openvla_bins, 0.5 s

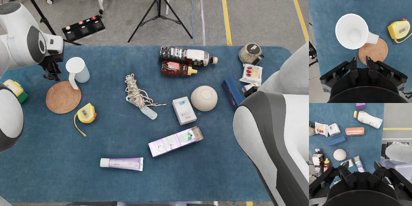R 253 58 565, 0 40 92, -5 92 -40, 85. L -411 -122 859, -2 43 90, 13 89 -43, 30. Camera 844, 1 -36 -93

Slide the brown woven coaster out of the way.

128 128 128 128 128 128 255 126 127 132 128 128 128 90
